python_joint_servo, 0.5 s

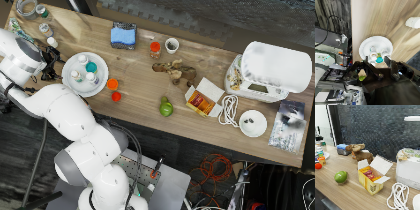R joints 14 27 51 -95 -34 93 143, 381 450 138, 10 -32 -94, 94 34 -2, 60. Camera 253 -66 1317, 14 7 -99, 43 -90 0
arm.servo_j([0.250, 0.476, 0.886, -1.651, -0.602, 1.623, 2.489])
arm.gripper.move(0.060)

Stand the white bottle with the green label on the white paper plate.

arm.servo_j([0.248, 0.469, 0.887, -1.655, -0.601, 1.625, 2.490])
